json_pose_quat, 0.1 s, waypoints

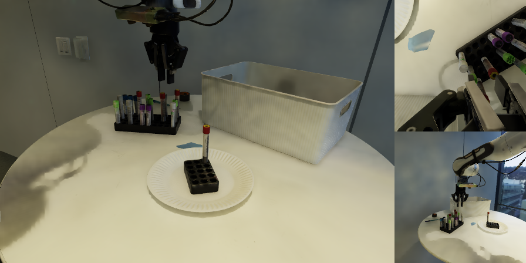R 570 -5 160, 1 1 -100, 29 96 1, 30. Camera -57 -355 346, 83 34 -44, 39 -92 3
{"arm": {"position": [0.570, -0.005, 0.160], "rotation": [0.007, 0.148, 0.989, 0.005], "gripper": 0.030}}

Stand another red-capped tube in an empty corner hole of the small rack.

{"arm": {"position": [0.581, 0.006, 0.153], "rotation": [0.000, 0.173, 0.985, 0.000]}}
